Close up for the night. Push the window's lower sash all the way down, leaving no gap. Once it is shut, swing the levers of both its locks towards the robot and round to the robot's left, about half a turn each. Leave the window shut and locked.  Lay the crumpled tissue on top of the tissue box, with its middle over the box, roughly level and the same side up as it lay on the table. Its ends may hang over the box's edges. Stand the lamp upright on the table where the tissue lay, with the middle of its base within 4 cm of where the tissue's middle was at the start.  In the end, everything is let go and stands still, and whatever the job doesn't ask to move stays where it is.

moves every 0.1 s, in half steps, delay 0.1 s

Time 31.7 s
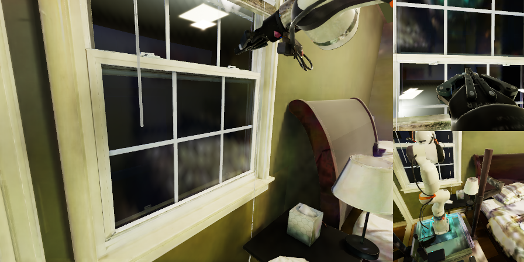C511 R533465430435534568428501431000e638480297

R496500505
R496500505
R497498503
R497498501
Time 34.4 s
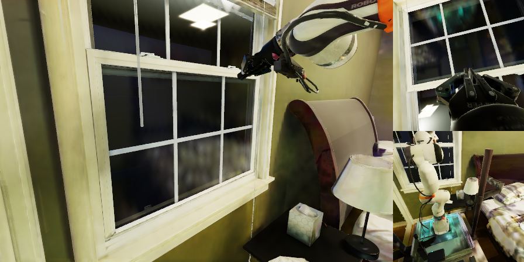C511 R539490431445550566417478448007e638480293

R559612471468528503508
R557610470468528503505
R557610470469530501500
R557610470469530501500
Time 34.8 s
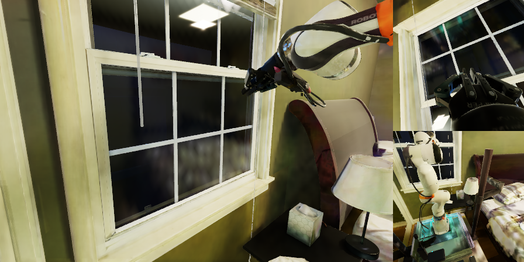C511 R544505429450559564413468461015e638480291

R557608470469530501500
R559608471469530501508
R559608471469532501508
R559606471470532500505
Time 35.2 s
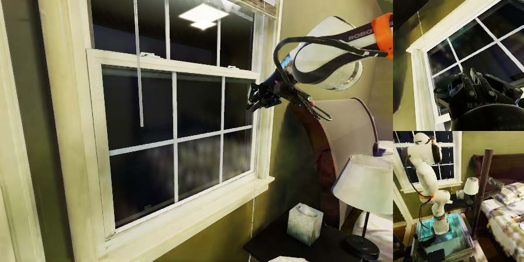C511 R549520428456567559411462477023e637481289

R557606470471532500500
R556606472471534500500
R556606472472534499500
R557606475472534499505
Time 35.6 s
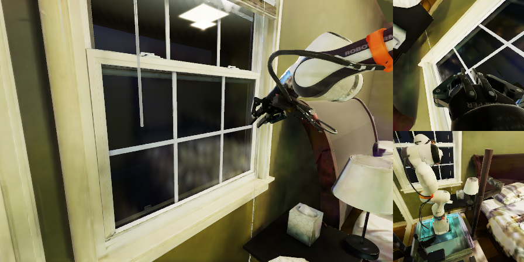C511 R554534426461575554410458494023e636481289

R556606477472536499505
R555606479472536499500
R553608480473536497500
R553608480473536497500
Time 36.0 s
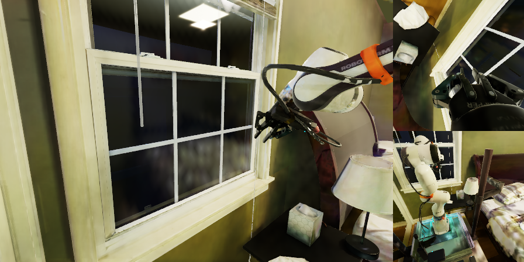C511 R560548424467581549411457512028e635481290

R552604481474536495500
R552604481474536495505
R553604480476538496505
R550602481476536496500
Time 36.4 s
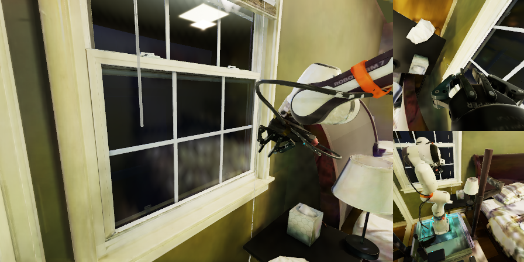C511 R565562423474587542414459530033e633480294

R553604480476538496500
R553604480474538495500
R553600480476536494500
R551600479476536494505
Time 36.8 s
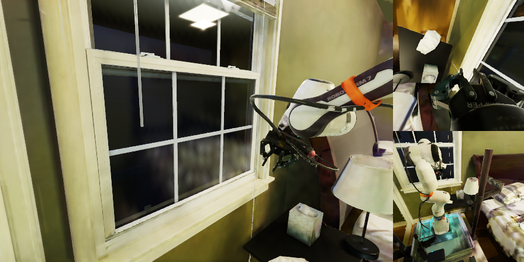C511 R569575422479591535420464547033e631481299

R551602479476536494505
R549602478475538493500
R548604480477536492500
R546606481477536492500
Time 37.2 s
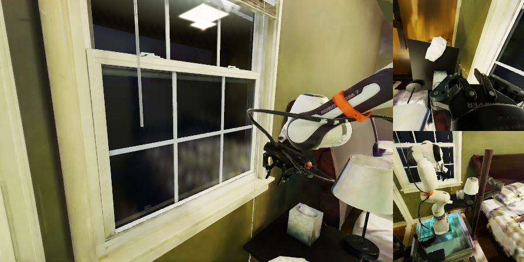C511 R574589421484595527428471563038e629481306

R543606482477534492500
R538584484484528493500
R534582487485526494500
R531584490485528494500
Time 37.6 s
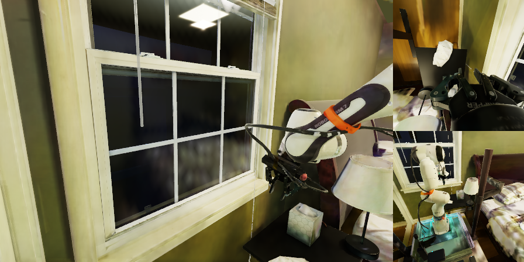C511 R578603419489598518435479573038e628483314

R530592491485530494500
R526576496490524493500
R523580502492524494500
R523584503492524494500
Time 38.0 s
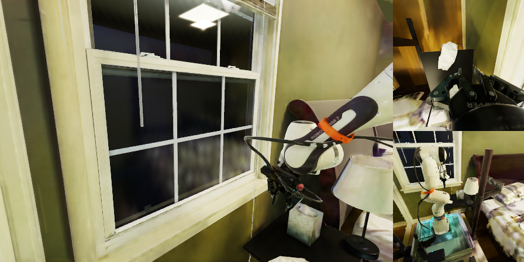C511 R581615418492599512443485581038e627485322

R524594504490526493500
R521578503492522494500
R520582504492522492500
R518586504492522492500
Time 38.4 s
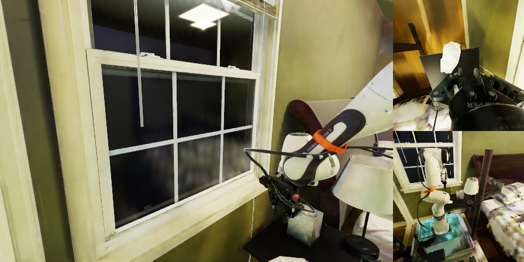C511 R583627418494600507450491586038e626489332

R516590503492522492500
R512578503494518493500
R510570502496518494500
R508560501496516494500
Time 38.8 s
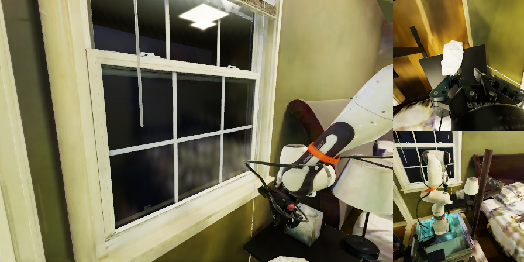C511 R585639418496600503457496590038e625493340

R508552501496516494500
R508544501499514493500
R508538501499512493500
R507532499501510494500
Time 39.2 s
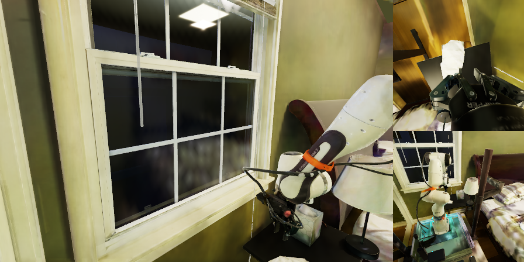C511 R586646418497600500461499592038e623497345

R507526499500510496500
R507522499500510496500
R509520500501510494500
R510520498501510494500
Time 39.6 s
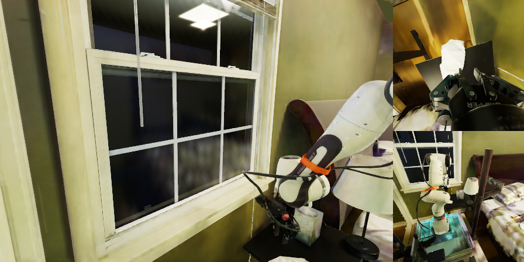C511 R586649419498600499463500593038e622499348

R508516497501508494500
R506512496502506495500
R506506496502506495500
R506502496502506495500
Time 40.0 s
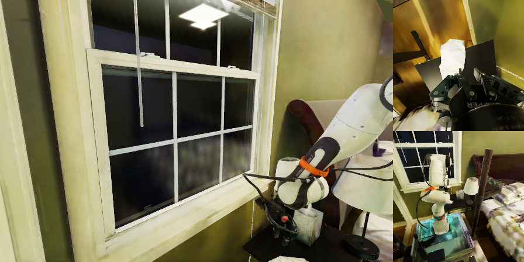C511 R586651419498600498464501593038e622501349

R508500497502506496500
R508500497502506496500
R506500496502504496500
R504500495
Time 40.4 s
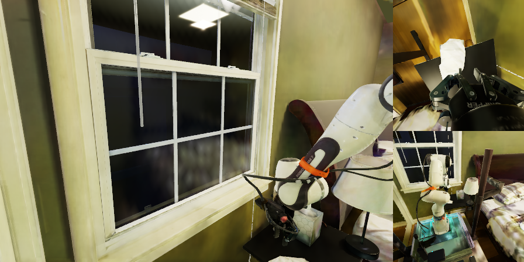C511 R586651419499600499465501594038e622501349

R502500495
R502500495
R502500495
R502500495
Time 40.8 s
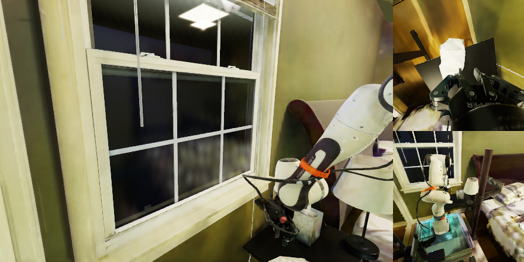C511 R586651419500600499466501594038e621501349

R502500495
R502498496
hold
hold
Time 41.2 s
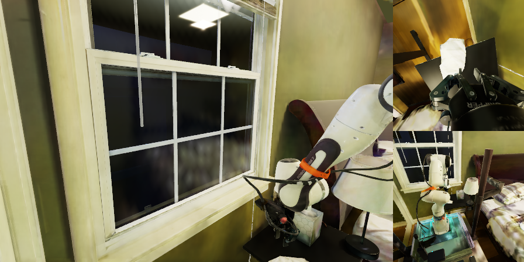C511 R587652418500600499466501594038e621501349

hold
hold
hold
hold
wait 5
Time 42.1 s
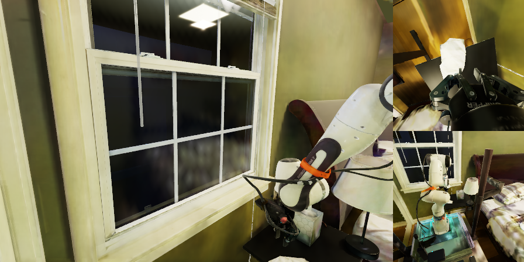C511 R587651418500600500466500594038e621501349

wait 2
R500532500
R498562499
R497570501
R493582501
R491582505
